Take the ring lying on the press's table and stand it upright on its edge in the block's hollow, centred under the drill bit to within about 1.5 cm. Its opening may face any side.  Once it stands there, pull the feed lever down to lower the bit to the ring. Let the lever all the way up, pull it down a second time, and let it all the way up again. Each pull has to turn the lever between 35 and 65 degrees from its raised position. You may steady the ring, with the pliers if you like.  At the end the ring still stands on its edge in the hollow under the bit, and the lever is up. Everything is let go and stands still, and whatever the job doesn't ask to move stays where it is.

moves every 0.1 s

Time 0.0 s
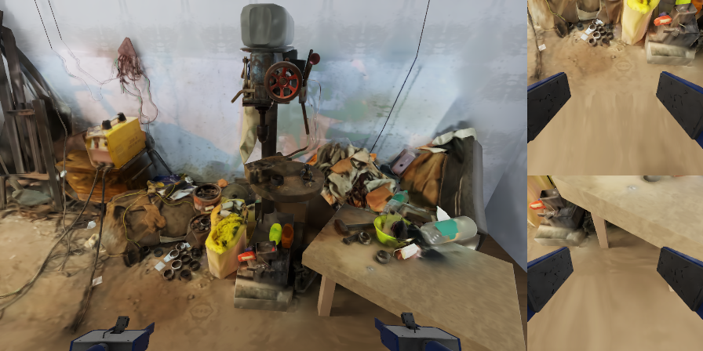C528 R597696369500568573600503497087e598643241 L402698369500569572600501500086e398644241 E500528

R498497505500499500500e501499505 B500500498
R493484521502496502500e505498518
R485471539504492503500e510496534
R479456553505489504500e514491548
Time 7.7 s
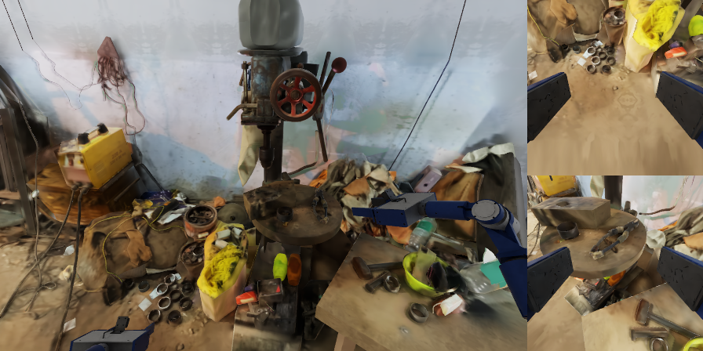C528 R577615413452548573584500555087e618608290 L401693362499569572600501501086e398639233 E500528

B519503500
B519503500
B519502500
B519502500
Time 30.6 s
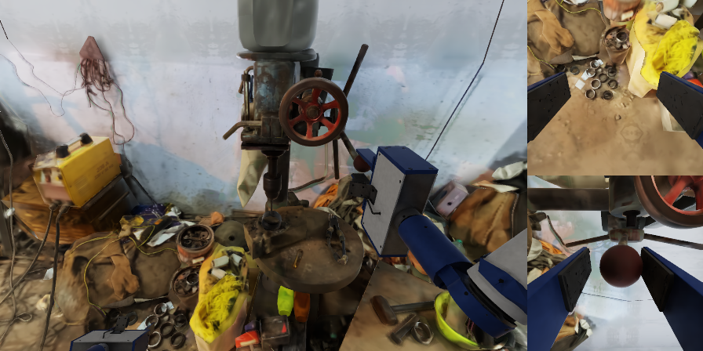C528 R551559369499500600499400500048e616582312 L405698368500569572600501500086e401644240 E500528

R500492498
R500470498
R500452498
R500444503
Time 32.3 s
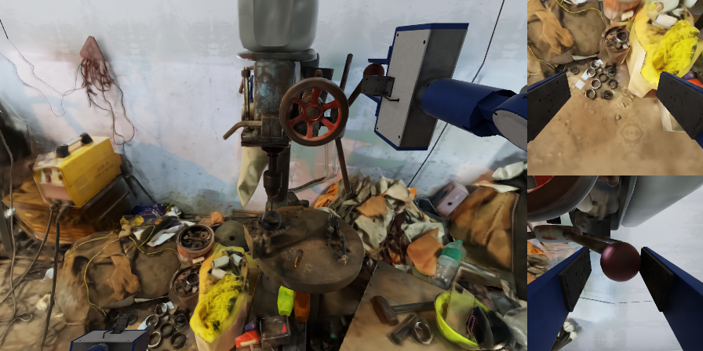C528 R553519378500500600500400500048e611559316 L405698368500569572600501500086e401644240 E500528

R498519486
R499522489
R499530487
R498535485
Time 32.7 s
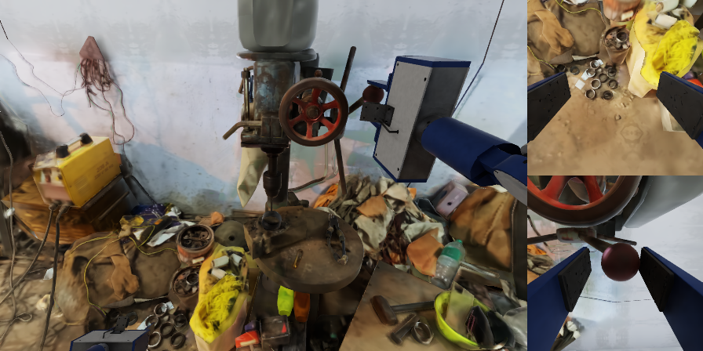C528 R552529372499499600500400499048e612564315 L405698368500569572600501500086e401644240 E500528

R499525490
R500526494
R500532494
R500537494
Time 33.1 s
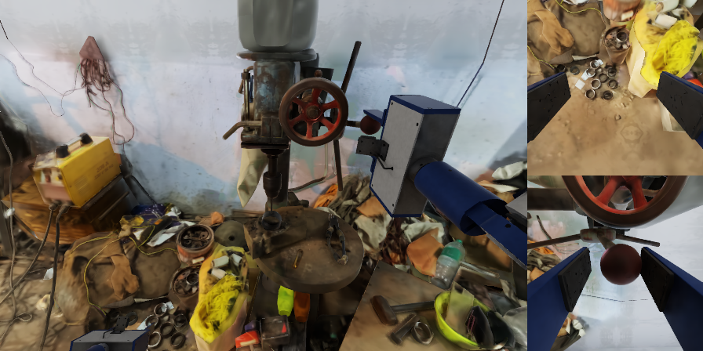C528 R551541369499499600500400499048e613571315 L405698368500569572600501500086e401644240 E500528

R500526496
R500526499
R501532501
R501536502
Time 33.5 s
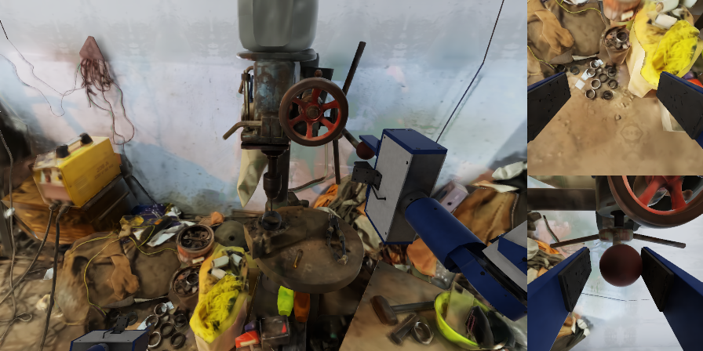C528 R551551368499500600500400500048e614578313 L405698368500569572600501500086e401644240 E500528

R501527502
R501519503
R501504501e505497499
R501493498e502488502
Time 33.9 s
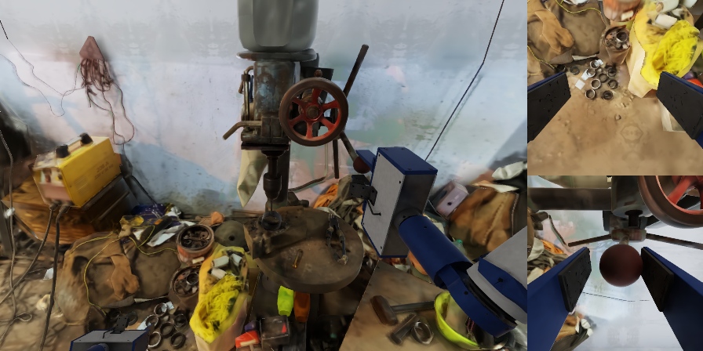C528 R551558369499500600499400500048e616581312 L405698368500569572600501500086e401644240 E500528

R500470497
R500452498
R500443503
R501444509
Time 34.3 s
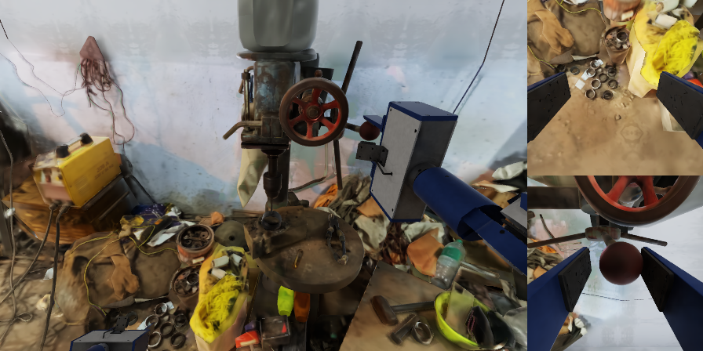C528 R552542369500501600499400501048e613570315 L405698368500569572600501500086e401644240 E500528

R502447516
R502450521
R502461521
R502472518
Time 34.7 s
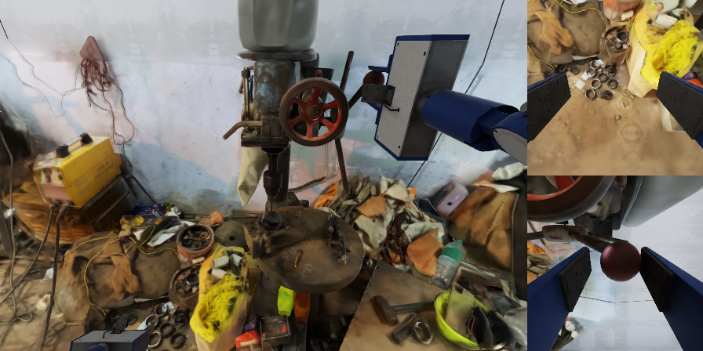C528 R553520378500500600500400500048e612558315 L405698368500569572600501500086e401644240 E500528

R502484512
R501491507
R500496503
hold
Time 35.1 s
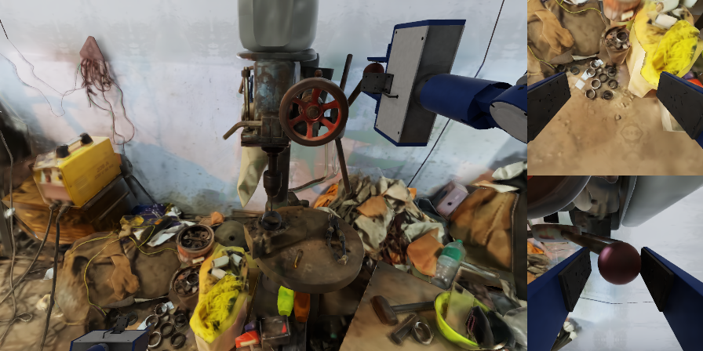C528 R553518381500501600499400501048e612557315 L405698368500569572600501500086e401644240 E500528

hold
hold
R500500494500499500520
R500500488500499500520
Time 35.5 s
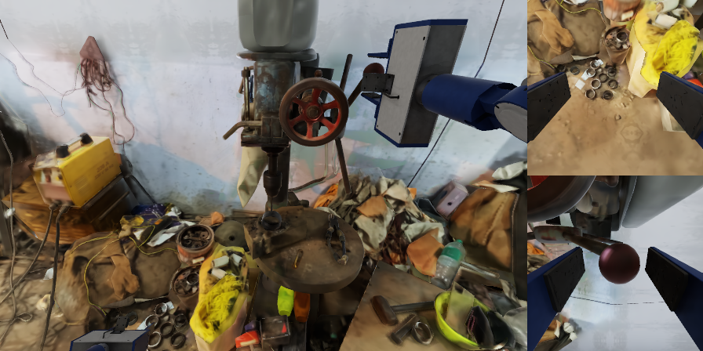C528 R553518380499502600499400502065e612556315 L405698368500569572600501500086e401644240 E500528

R501497478500500500525
R502495473501500500519
R501495475501500500506
R501497481
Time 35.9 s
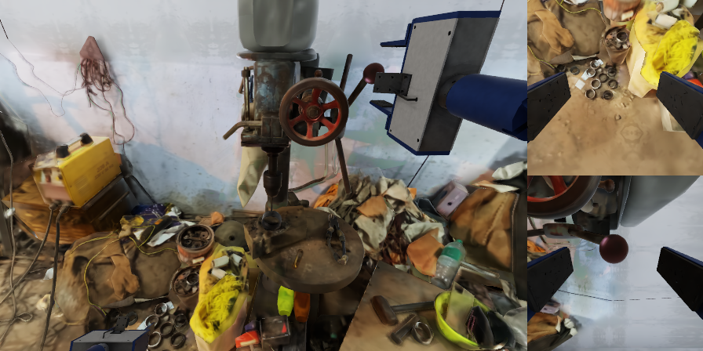C528 R554516370499501600499400501087e611552315 L405698368500569572600501500086e401644240 E500528

R500486481
R500476478
R500483486
R500495496
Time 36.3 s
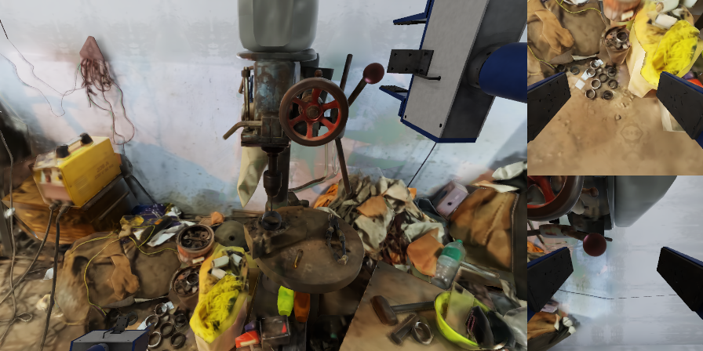C528 R554509363499500600500400500087e609545314 L405698368500569572600501500086e401644240 E500528

hold
hold
hold
hold
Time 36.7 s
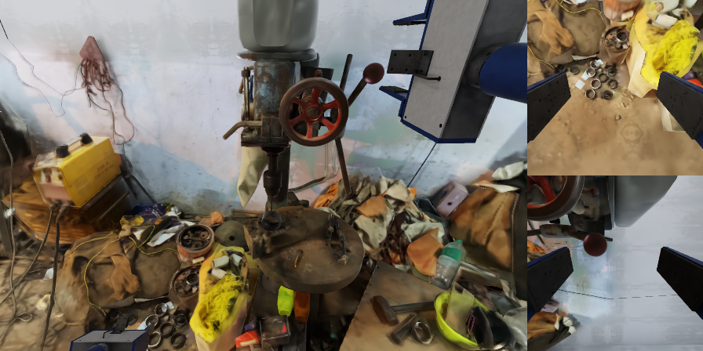C528 R554509363499500600500400500087e609545314 L405698368500569572600501500086e401644240 E500528

hold
hold
hold
hold
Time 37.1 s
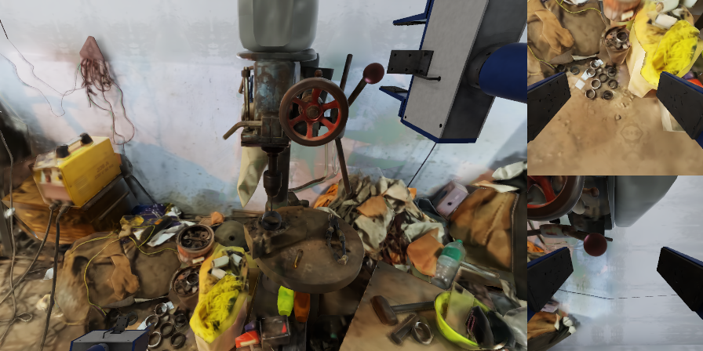C528 R554509363499500600500400500087e609545314 L405698368500569572600501500086e401644240 E500528

hold
hold
hold
hold
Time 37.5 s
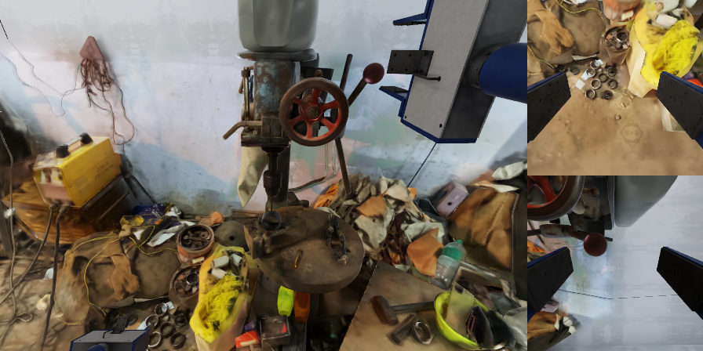C528 R554509363499500600500400500087e609545314 L405698368500569572600501500086e401644240 E500528

done
